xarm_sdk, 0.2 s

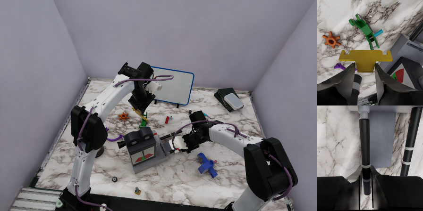R 298 -112 40, -2 52 -85, 84 48 27, 15. L 411 122 162, 22 -17 -96, -60 -80 0, 37. Camera -77 5 810, 63 4 -78, 9 -100 3
right.set_servo_cartesian([297.9, -112.2, 40.1, 162.7, -26.6, 127.6])
right.set_gripper_position(144)
left.set_servo_cartesian([411.2, 121.7, 162.2, 179.8, -15.8, -36.7])
left.set_gripper_position(359)

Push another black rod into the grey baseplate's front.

right.set_servo_cartesian([292.9, -87.8, 59.1, 158.2, -31.3, 132.1])
right.set_gripper_position(0)
left.set_servo_cartesian([411.4, 121.6, 162.4, 179.8, -15.8, -36.6])
left.set_gripper_position(199)
